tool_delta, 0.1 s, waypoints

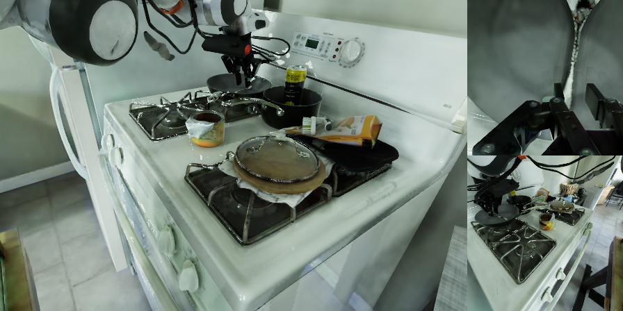R 43 272 884, 16 96 25, -84 0 55, 31. Camera 348, 2 53 85, 100 -4 0

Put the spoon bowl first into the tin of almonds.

R497500505501501500501
